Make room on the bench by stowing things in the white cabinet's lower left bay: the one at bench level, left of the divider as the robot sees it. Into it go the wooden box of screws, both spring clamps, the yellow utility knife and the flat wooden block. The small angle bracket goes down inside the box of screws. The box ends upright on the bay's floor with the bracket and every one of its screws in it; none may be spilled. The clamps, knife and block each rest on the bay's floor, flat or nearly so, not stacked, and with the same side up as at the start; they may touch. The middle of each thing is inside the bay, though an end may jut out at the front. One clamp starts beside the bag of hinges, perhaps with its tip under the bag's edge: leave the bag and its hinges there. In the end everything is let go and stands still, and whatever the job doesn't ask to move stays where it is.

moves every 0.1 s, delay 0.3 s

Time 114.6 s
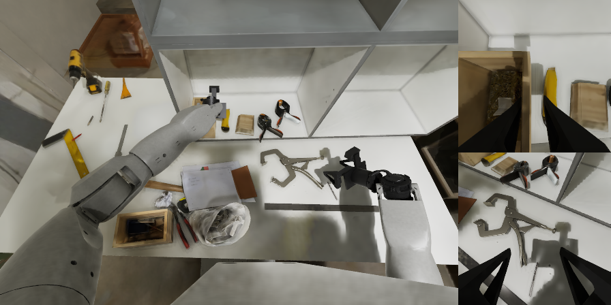C562 R602674324465571560586500550086e598644185 L483679399502581558600499499036e424619277 E500562

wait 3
L500485498
L500472496
L502464485501502500500
L501464476502504500500
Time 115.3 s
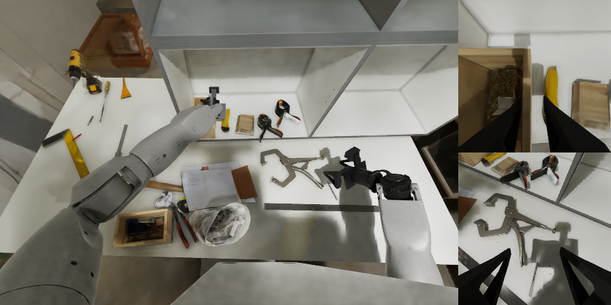C562 R602674324465571560586500550086e598644185 L483680398501582557600499499036e423619276 E500562

L500476467503505499500
L497494461502505500500
L497504458501505500500
L497503461501504501500
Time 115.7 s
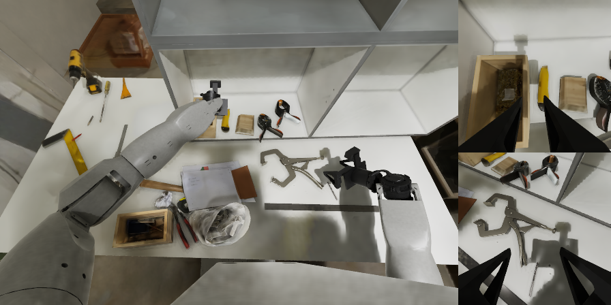C562 R602674324465571560586500550086e598644185 L485666392504581559600499495036e418618273 E500562

L498497468502504500500
L498496474502503500500e479495486
L498497479502503500500
L496497485
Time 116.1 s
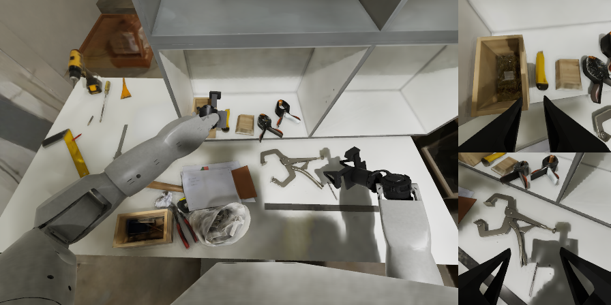C562 R602674324465571560586500550086e598644185 L485666376508580559599499489036e408619265 E500562

L497497488
L499498489501501500500
L500499490
L498498492501501500500
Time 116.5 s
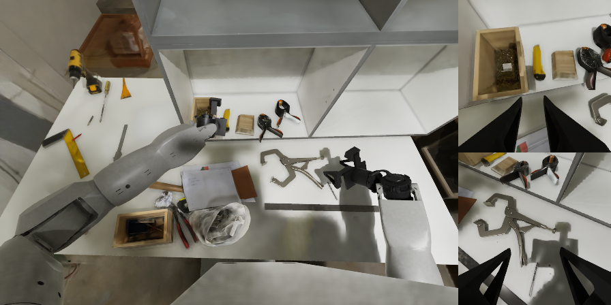C562 R602674324465571560586500550086e598644185 L486665369510579561599499485036e403618260 E500562

L498498493
L498498492501501500500
L499499492
L499499495
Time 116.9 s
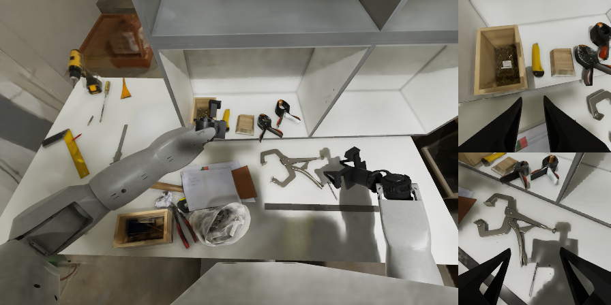C562 R602674324465571560586500550086e598644185 L486664366511579561599499484036e401618258 E500562

L499499498
hold
hold
hold
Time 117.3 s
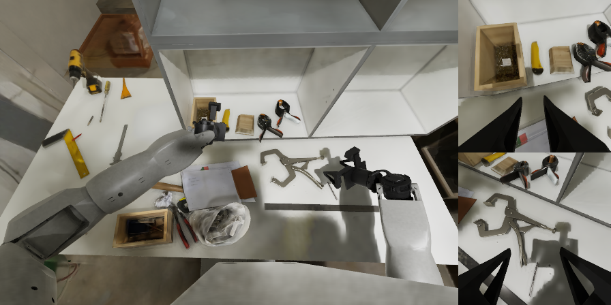C562 R602674324465571560586500550086e598644185 L486664363512578561598498483036e399618257 E500562

hold
hold
hold
hold
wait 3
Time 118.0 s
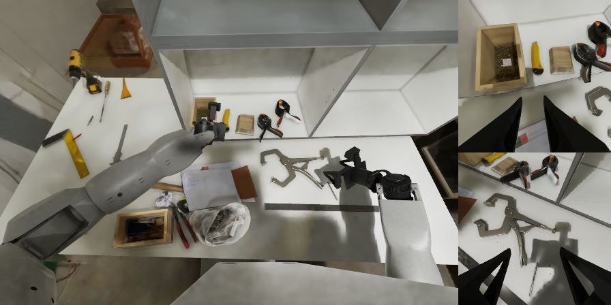C562 R602674324465571560586500550086e598644185 L485664363512578561598499483036e399618257 E500562

hold
hold
hold
hold
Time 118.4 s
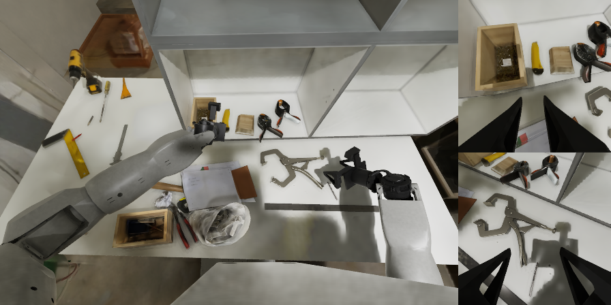C562 R602674324465571560586500550086e598644185 L485664363512578561598499483036e399618257 E500562

done
